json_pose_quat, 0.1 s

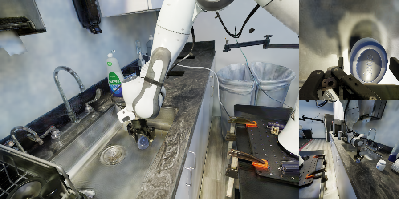R 600 15 14, 0 0 -100, -100 6 0, 76. Camera 275 538 569, 39 -80 -46, -92 -37 -14
{"arm": {"position": [0.600, 0.015, 0.014], "rotation": [0.002, 0.686, -0.728, 0.000], "gripper": 0.076}}

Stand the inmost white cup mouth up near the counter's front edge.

{"arm": {"position": [0.609, -0.008, 0.081], "rotation": [0.053, 0.687, -0.722, 0.059]}}
